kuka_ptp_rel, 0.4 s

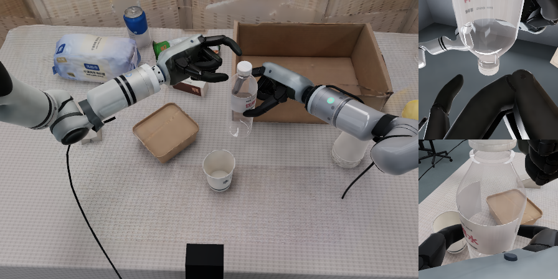R joints 53 -87 9 -67 -88 44 47, 451 -42 166, -32 88 -35, 94 34 1, 55, tips -1 97 122, -13 140 143, -18 80 87, -32 84 75, -49 86 65. L joints -72 -94 14 -53 76 68 -99, 462 -13 263, -32 -87 38, 94 -34 0, 59, tips 21 86 129, 42 135 145, 31 82 79, 47 86 69, 60 82 58. Camera -11 -21 729, 55 6 -84, 6 -100 -4

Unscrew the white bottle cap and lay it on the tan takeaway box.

R: GRIP(9.4)
L: PTP_REL {A1 -1.60, A2 -0.29, A3 -1.78, A4 -3.68, A5 -2.27, A6 -1.27, A7 4.57}
L: GRIP(59.8)
